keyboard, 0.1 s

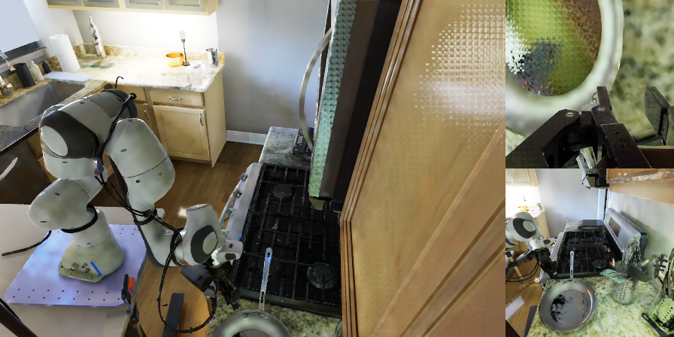R -67 923 460, 27 88 -38, -58 47 66, 34. Camera 1000, 0 63 78, 100 0 0

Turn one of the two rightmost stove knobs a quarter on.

> a4 r1 w7 k2 q4 j1 x1
